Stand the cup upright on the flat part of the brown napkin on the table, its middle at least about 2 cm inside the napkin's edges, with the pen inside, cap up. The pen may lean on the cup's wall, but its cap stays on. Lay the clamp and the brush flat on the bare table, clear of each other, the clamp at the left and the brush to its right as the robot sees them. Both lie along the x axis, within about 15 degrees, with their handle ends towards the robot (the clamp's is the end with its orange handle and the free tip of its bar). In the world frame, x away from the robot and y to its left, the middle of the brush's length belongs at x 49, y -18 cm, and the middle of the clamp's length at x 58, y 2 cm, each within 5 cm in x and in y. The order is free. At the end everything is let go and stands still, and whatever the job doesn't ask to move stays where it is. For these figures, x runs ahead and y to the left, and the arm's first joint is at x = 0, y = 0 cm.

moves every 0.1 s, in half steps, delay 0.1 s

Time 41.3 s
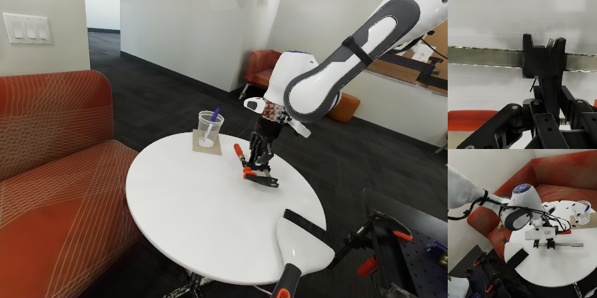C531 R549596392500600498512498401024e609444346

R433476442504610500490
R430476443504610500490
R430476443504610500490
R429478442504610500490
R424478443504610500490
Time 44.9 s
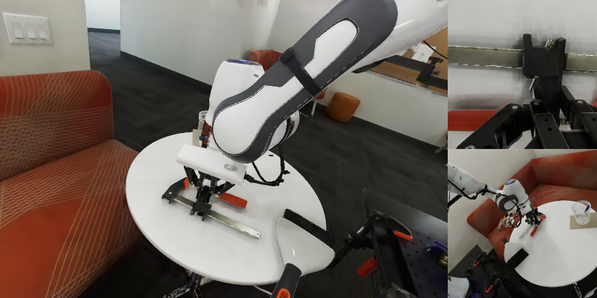C531 R514604357501600500403501525024e581456312

hold
hold
hold
R502498501500502500540
R502498501500502500540
R502488501500500500540
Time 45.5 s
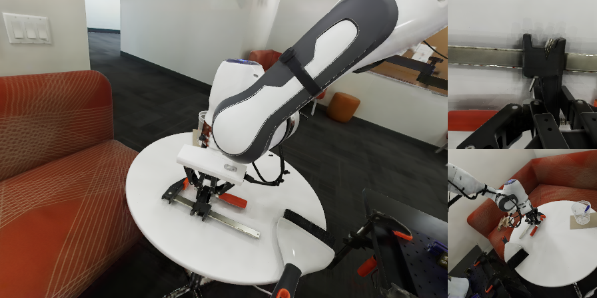C531 R513604357500600500403500525032e582455312

R503480497500500500533
R513462490500502500524
R522446483501502498516
R548436461499506497508
R569432442499510497500
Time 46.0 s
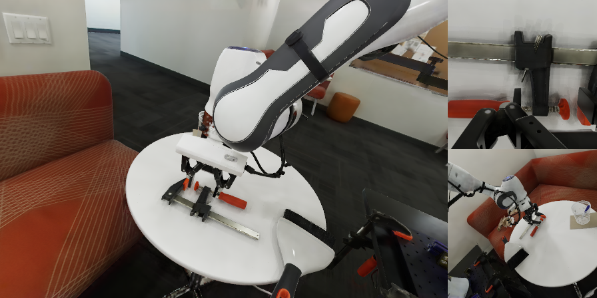C531 R512596357499600500403499525065e584450310

R603446413499518497500
R627462390499522497500
R644476376501526498500
R655484369503526499500
R658486368504528500500
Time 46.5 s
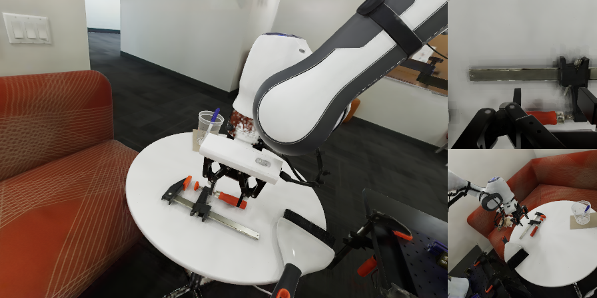C531 R527589342501600498406501534065e592438303

R659486371504528502500
R650486378504526502500
R642488386503526503500
R617494405503522503500
R596500425503518503500
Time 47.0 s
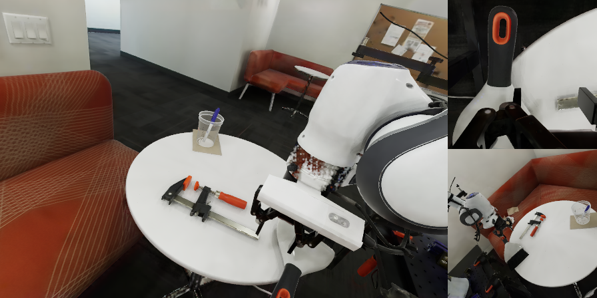C531 R554589316502600499413502549065e602427293

R565504453503512503500
R539508475503510503500
R521506491503506503500
R510502502503506503500
R507502505503504503500
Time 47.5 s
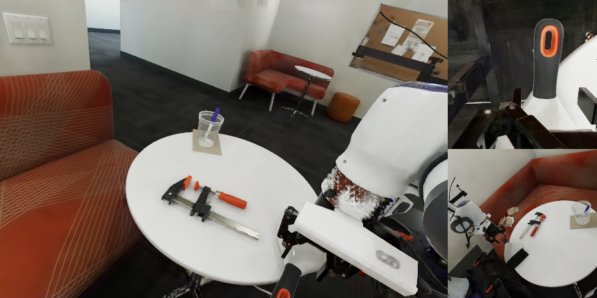C531 R562590310502600499415502552065e604425292

R505502504
R505502504
R506502502
R506502502
R504500502
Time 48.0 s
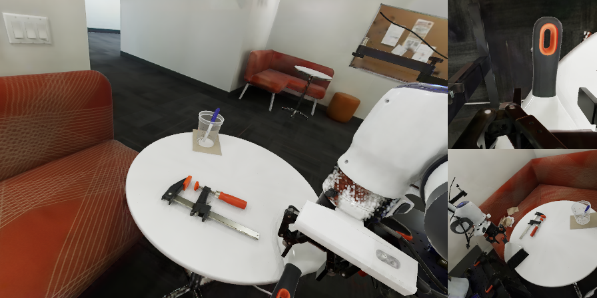C531 R562590310501600499415501553065e604425292

hold
hold
hold
hold
R500508500500500500505
R500514500500500500505
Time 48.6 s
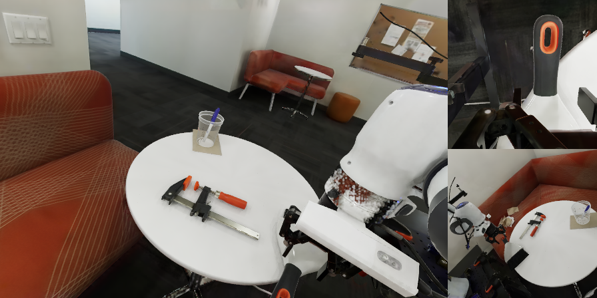C531 R562590310500600500416500554065e604425293

R499534502
R500552504501498498500
R501566507
R497576507
R492572508
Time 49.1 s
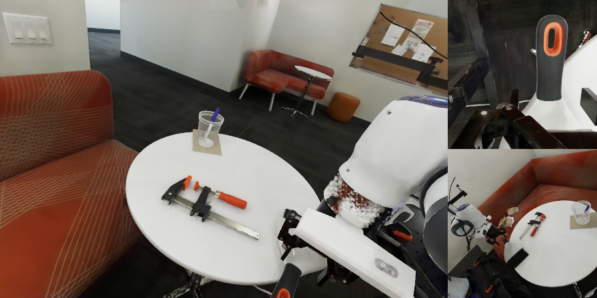C531 R563594310500600500416500554070e601428296

R491564507
R491552505
R491540505
R492528503
R494522504
